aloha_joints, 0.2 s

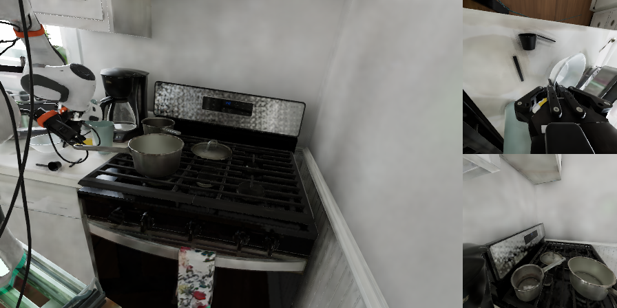R joints 51 8 -16 -146 78 154 -50, 380 306 61, 1 53 -85, -24 83 51, 8. Camera -111 -579 462, 85 33 -41, 41 -90 12
[0.887, 0.132, -0.284, -2.546, 1.363, 2.681, -0.868, 0.09]

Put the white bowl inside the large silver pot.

[0.887, 0.135, -0.286, -2.546, 1.363, 2.681, -0.868, 0.00]
